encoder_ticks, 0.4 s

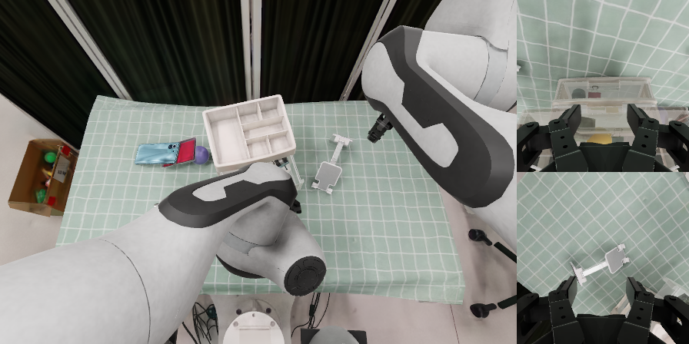R joints -4 -9 -2 -125 0 116 80, 496 -308 321, 0 0 -100, -75 66 0, 55. L joints -63 0 14 -147 68 145 12, 366 -61 149, 57 16 -80, -27 96 0, 53. Camera 166 -40 848, 38 0 -93, 3 -100 1
1999,1943,2024,626,2046,3365,2959,55,1330,2050,2211,373,2817,3693,2188,53

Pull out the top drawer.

1999,1943,2024,626,2046,3365,2959,56,1297,2025,2175,349,2770,3651,2162,65
